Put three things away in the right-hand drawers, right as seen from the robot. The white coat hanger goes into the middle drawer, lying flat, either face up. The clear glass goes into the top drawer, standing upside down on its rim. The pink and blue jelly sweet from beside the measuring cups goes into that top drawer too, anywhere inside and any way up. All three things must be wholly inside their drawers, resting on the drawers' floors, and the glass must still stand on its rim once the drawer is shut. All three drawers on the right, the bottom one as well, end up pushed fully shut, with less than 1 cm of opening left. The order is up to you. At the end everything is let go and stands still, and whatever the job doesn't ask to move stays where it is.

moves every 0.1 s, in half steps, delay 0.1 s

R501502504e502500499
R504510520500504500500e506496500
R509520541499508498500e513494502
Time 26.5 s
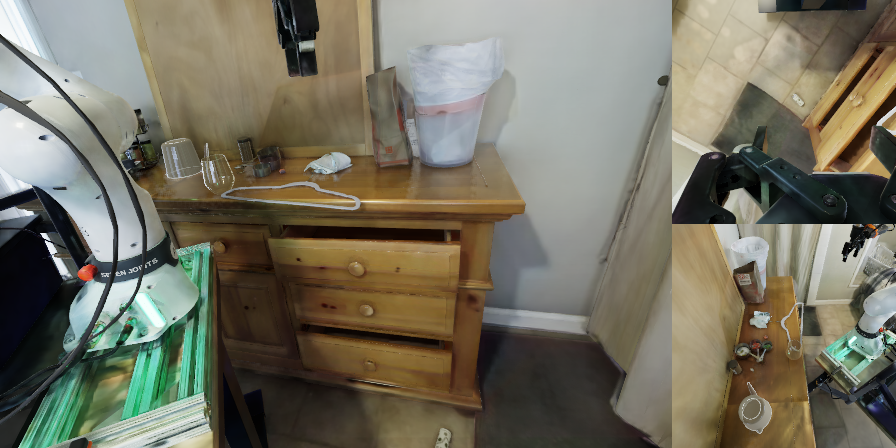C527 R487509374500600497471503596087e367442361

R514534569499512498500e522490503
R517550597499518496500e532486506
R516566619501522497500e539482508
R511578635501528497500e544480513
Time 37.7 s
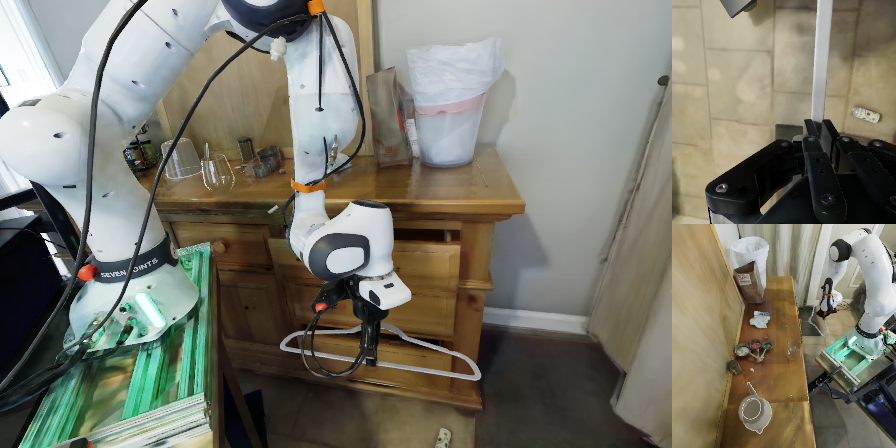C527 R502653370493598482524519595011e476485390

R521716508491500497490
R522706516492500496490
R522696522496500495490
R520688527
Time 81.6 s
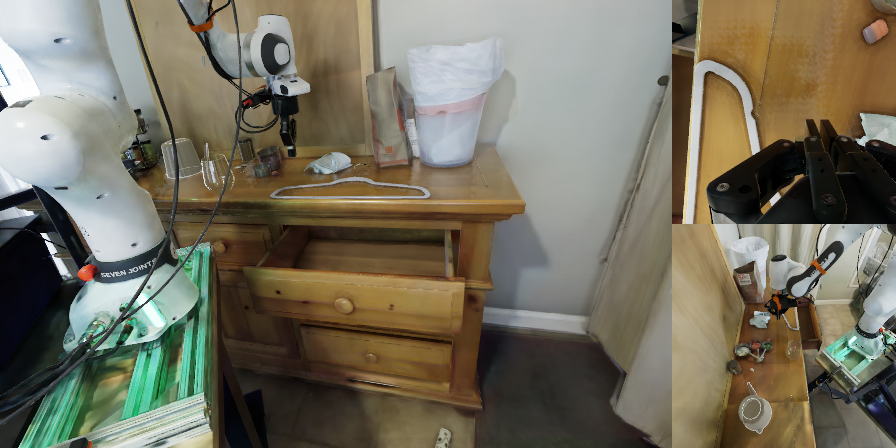C527 R458566494495600506512494599011e428440393

R446508560497582511510
R447510562497582511516
R449510561497582511508
R452514558497570509511
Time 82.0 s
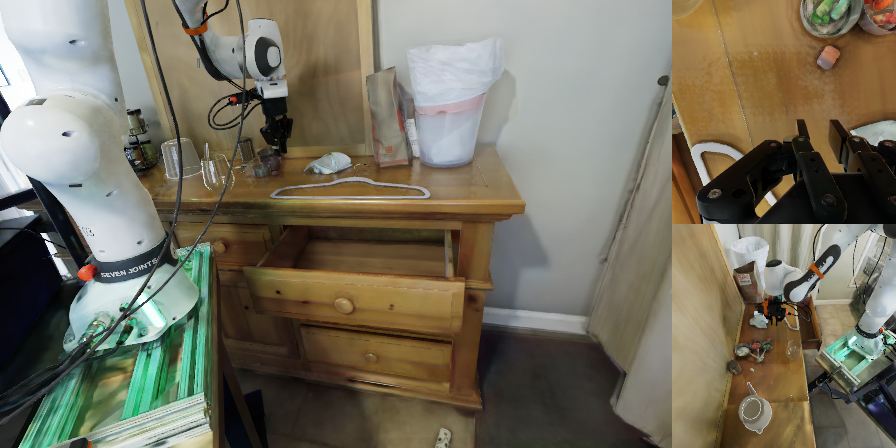C527 R448566502494600507551497586028e429442398

R455520555499556509500
R463528548500536506500
R470534544499520504500
R483528531501510502500
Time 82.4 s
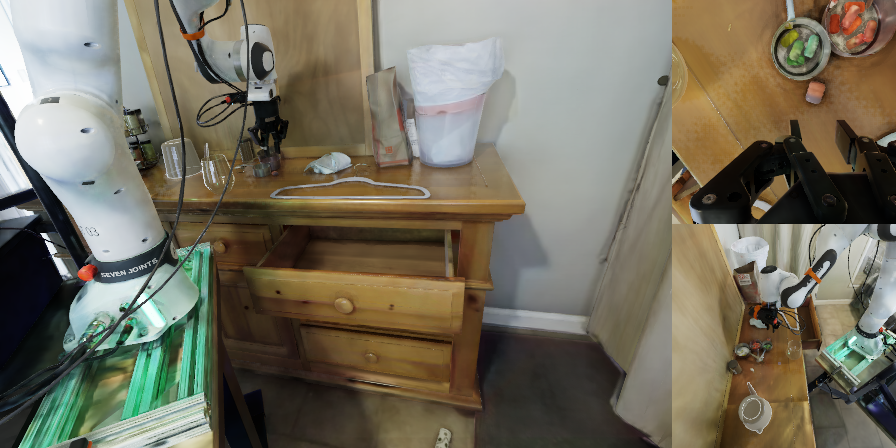C527 R440568509492599507572500569035e430444403

R495520523
R503512516
R506506513
R505504509
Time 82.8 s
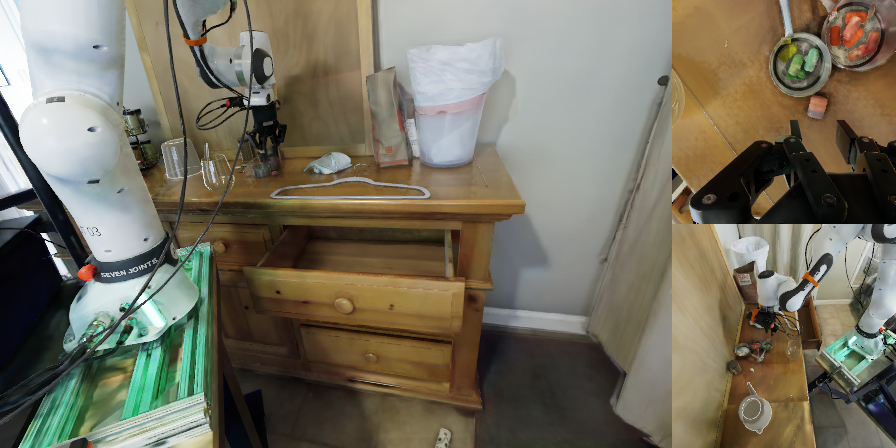C527 R438571512492599506574502567035e432447406

R504502507
R503502508
R502502506
R499502504
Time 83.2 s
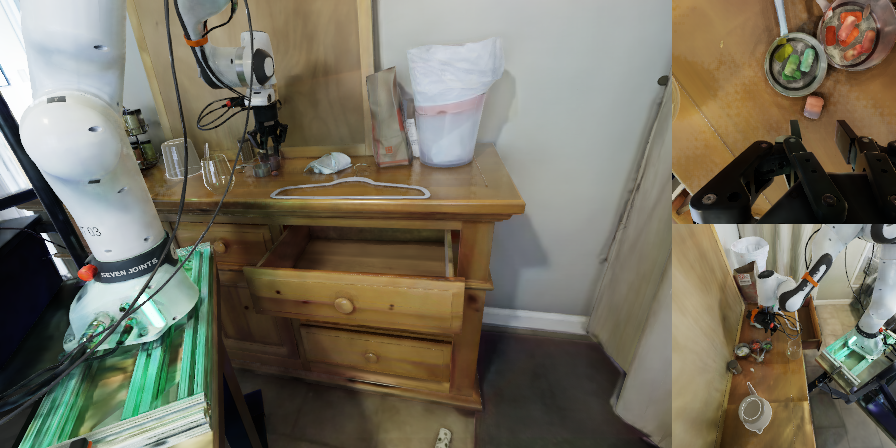C527 R439571512492599507574501567035e432447406

hold
hold
hold
hold
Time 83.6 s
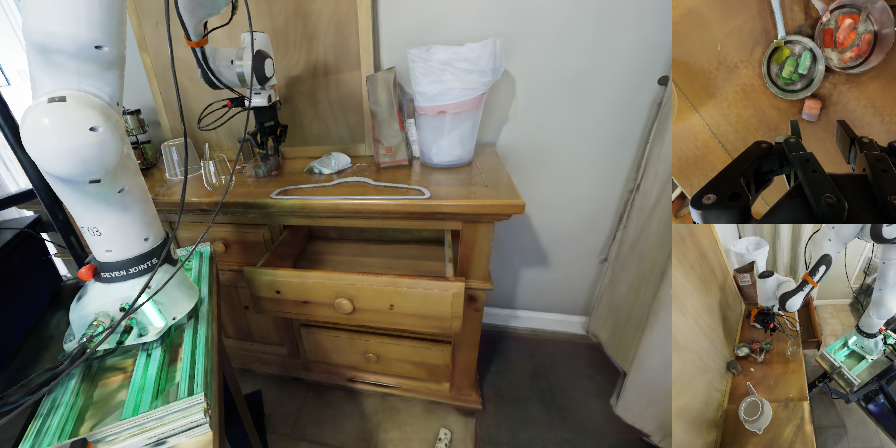C527 R439572513492599508575501567035e432447406

hold
R500506500
R500512500501504502500
R500514500
R500518500500506500500
R498520501500506500500
R498518501
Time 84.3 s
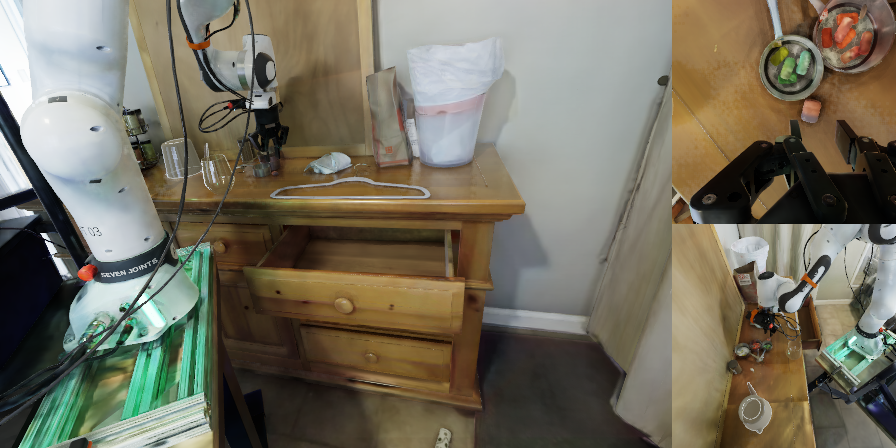C527 R439573513491599509576501565035e433448407

R500520500499504498500
R500520500
R502518499
R500518500
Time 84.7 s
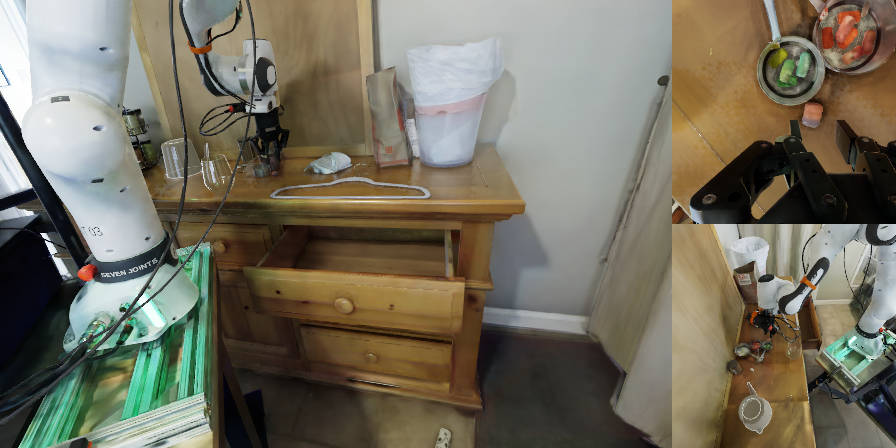C527 R438576514491599509577501564035e434449408

R500518500
R500516500
R500516500
R500518500
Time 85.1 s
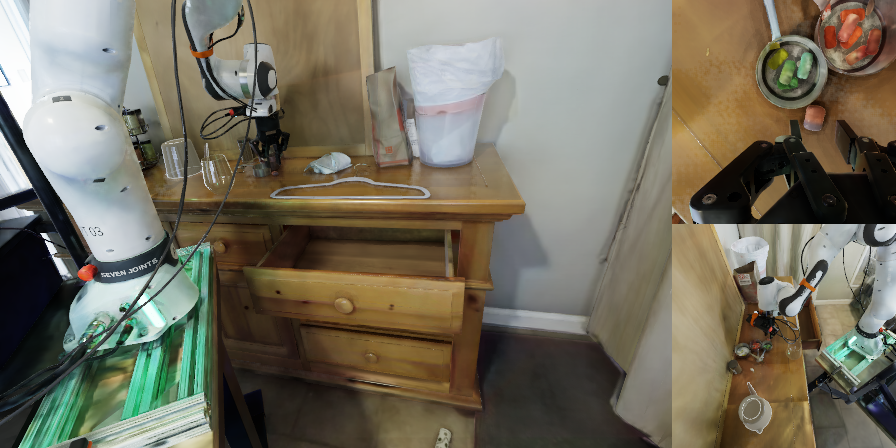C527 R438579514491599508577501563035e435450410

R502514499
R503516501
R501516502
R501514502
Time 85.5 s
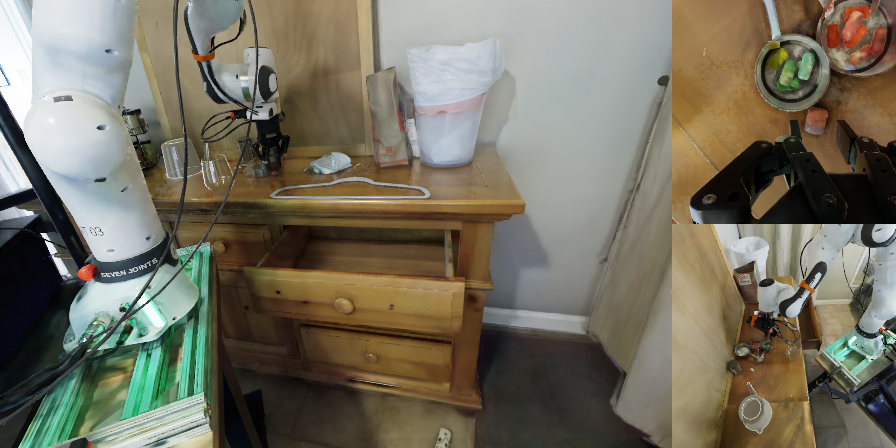C527 R438581514492599508577501563035e435451411

R501516502
R501516502
R501514504
R501516504
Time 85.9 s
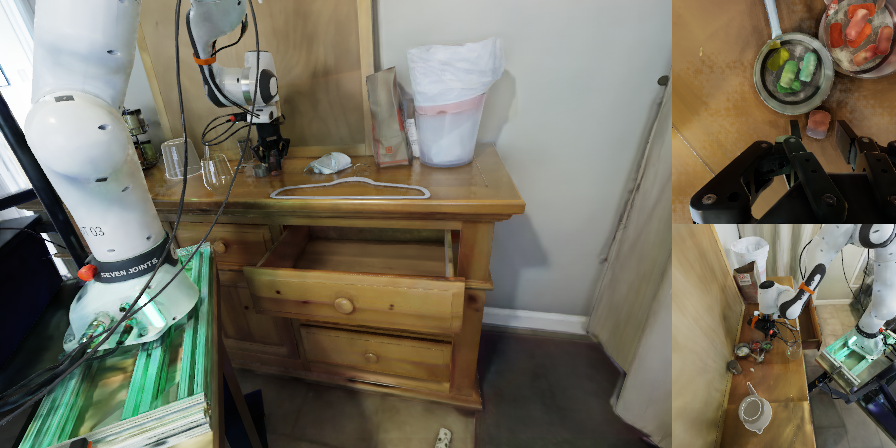C527 R438583514492599508577501563035e436452412

R501516504
R501514504
R501516504
R502516506
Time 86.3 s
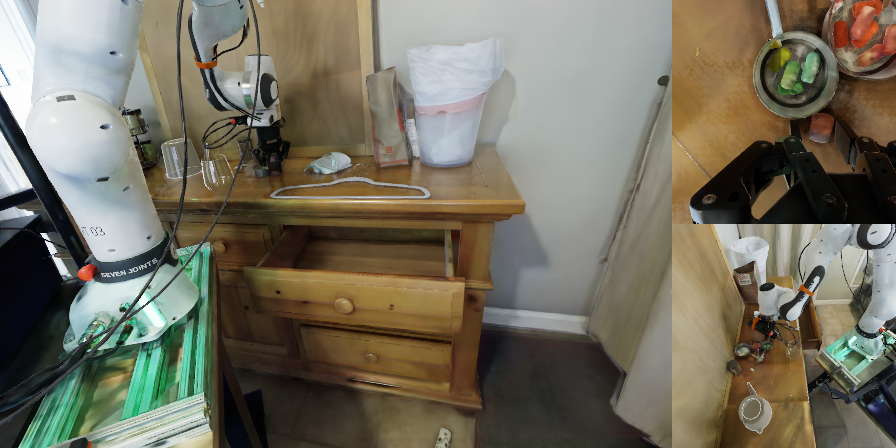C527 R437585514492599508577501563035e437453413

R504514505
R504510505
R503510503
R500500500
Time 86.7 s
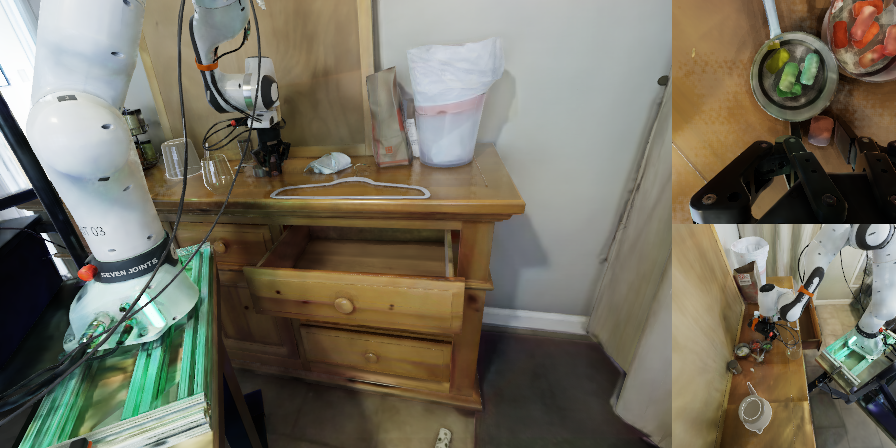C527 R438586514492599509577501563035e437453413

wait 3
R500500500500500500464
R500500500500500500464
R499500498500500500468
R499502498500500500478
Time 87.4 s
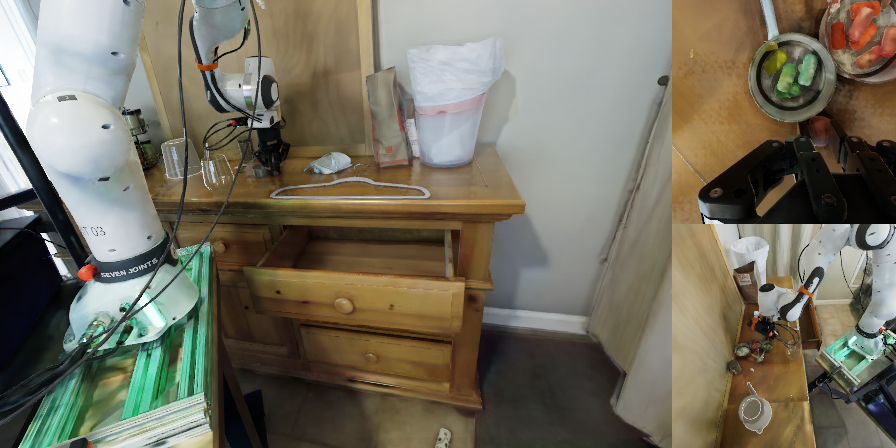C527 R438586515492599509577500563018e437453413

R499502496500500500485
R499502496500500500485
R499502496500500500485
hold
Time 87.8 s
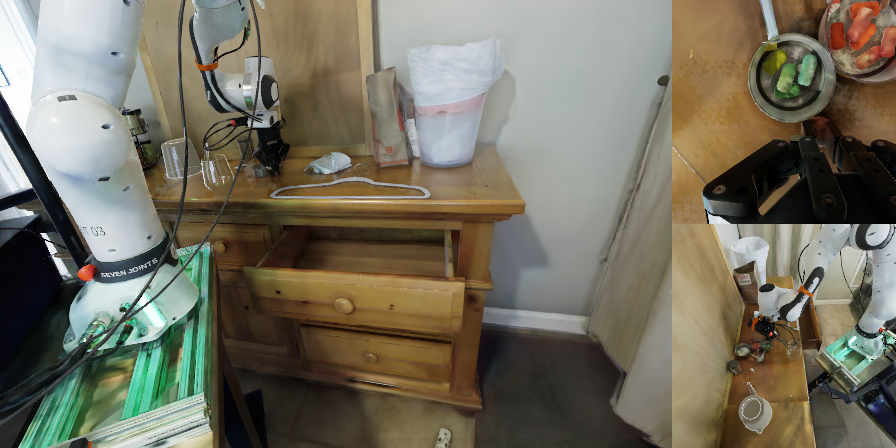C527 R438586515492599509577500563015e437453413

hold
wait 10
R503480495
R508460493
R515426487
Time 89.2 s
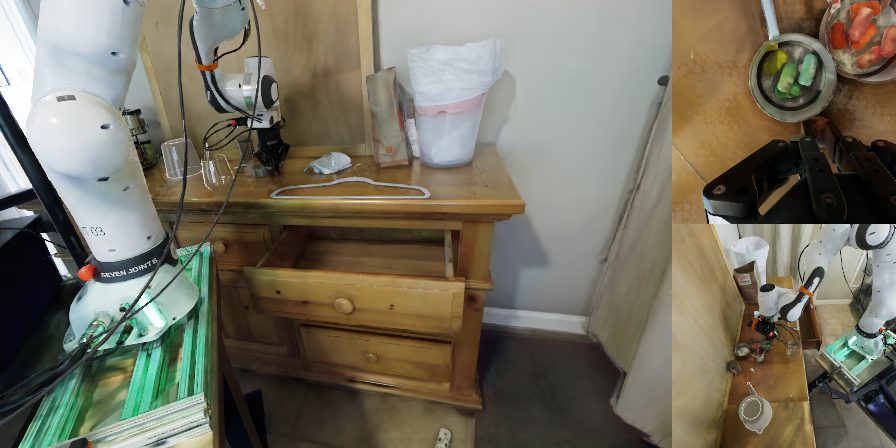C527 R438586514492599509577500563015e437453413

R523394482
R539376458497496499490
R550370435499490496490
R574400398499482492490
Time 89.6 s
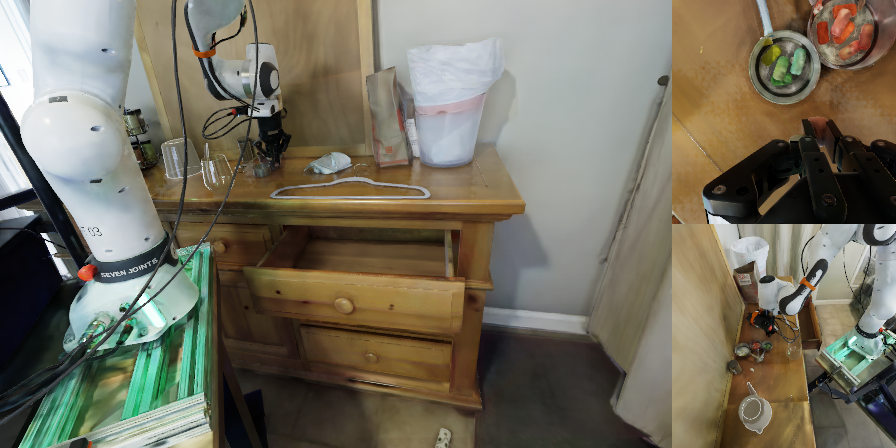C527 R441576513491599510578501563015e435449407

R592430371503476489490
R605458352503472489490
R609470346504472488490
R611472352508470487490
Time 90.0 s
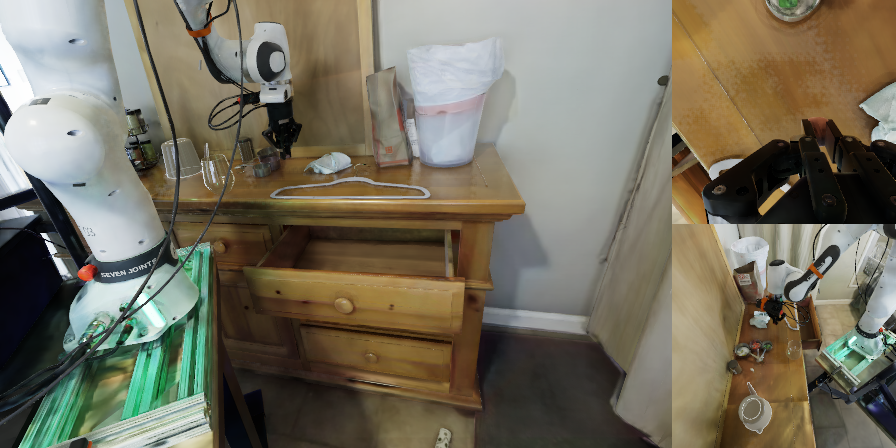C527 R455568496493599509571498570015e427441396

R611472356510470484490
R611470358510470484490
R611468363510470484490
R612466366510468484490
